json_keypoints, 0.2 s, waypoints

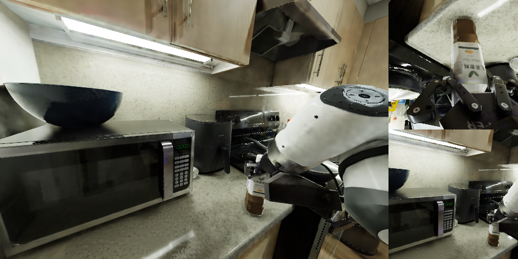R 485 28 141, 53 -38 -76, 59 81 1, 57. Camera 265 422 383, 85 -48 -21, -48 -87 5
{"arm": {"points": [421.5, 73.7, 231.5, 462.6, -3.1, 140.5, 507.7, 58.8, 140.9]}}

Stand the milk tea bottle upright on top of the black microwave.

{"arm": {"points": [420.9, 73.3, 233.6, 473.7, 11.6, 143.2, 495.7, 41.8, 143.2]}}
